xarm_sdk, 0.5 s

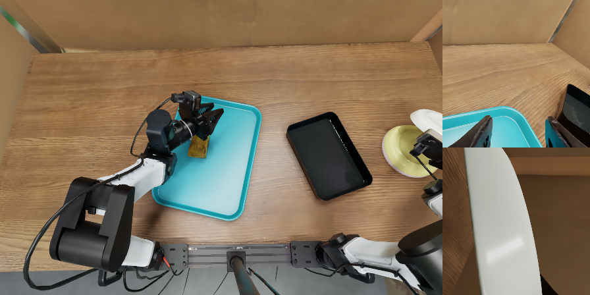R 300 -580 182, 87 -44 -24, 21 -13 97, 14. L 399 62 169, 65 -74 -17, -65 -65 39, 40. Camera 66 36 788, 33 1 -94, -2 -100 -2
right.set_servo_cartesian([300.4, -580.3, 182.2, 103.9, -1.0, 62.9])
right.set_gripper_position(126)
left.set_servo_cartesian([399.3, 61.5, 169.1, 113.6, -65.1, 19.2])
left.set_gripper_position(361)

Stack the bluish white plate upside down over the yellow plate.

right.set_servo_cartesian([292.3, -584.3, 166.3, 104.3, -0.8, 62.3])
right.set_gripper_position(0)
left.set_servo_cartesian([398.3, 68.7, 172.8, 115.6, -67.4, 18.0])
left.set_gripper_position(368)
